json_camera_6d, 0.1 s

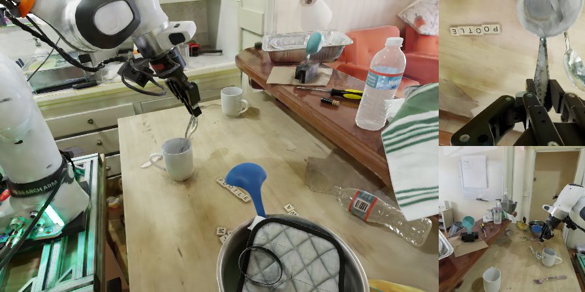R -65 -93 681, 38 71 59, -55 -34 76, 23. Camera 496, -5 -82 -57
{"arm": {"position": [-0.065, -0.093, 0.681], "rotation": [-0.742, 0.614, -0.269, -0.554, -0.336, 0.762], "gripper": 0.023}}

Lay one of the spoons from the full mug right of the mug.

{"arm": {"position": [-0.073, -0.123, 0.663], "rotation": [-0.773, 0.614, -0.162, -0.444, -0.340, 0.829], "gripper": 0.000}}
